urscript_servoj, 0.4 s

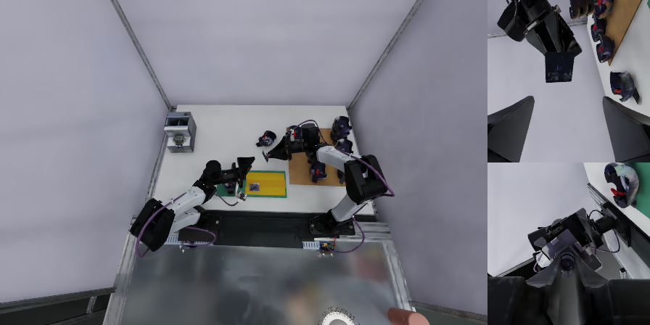R joints 21 96 53 7 -62 80, 281 -22 188, 3 96 -28, -39 -24 -89, 15. L joints -31 58 12 36 42 101, 227 69 183, 29 -95 -14, 4 16 -99, 77. Camera -182 57 966, 47 5 -88, 4 -100 -3
servoj([0.3625, 1.6792, 0.9308, 0.1156, -1.0898, 1.3898]) # right
rq_move(212) # right
servoj([-0.5429, 1.0144, 0.2153, 0.6314, 0.7311, 1.7588]) # left
rq_move(31) # left

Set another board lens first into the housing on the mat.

servoj([0.3445, 1.6539, 0.9210, 0.1513, -1.1394, 1.4394]) # right
rq_move(255) # right
servoj([-0.6124, 1.2503, 0.3233, 0.8309, 0.7420, 1.8805]) # left
rq_move(32) # left
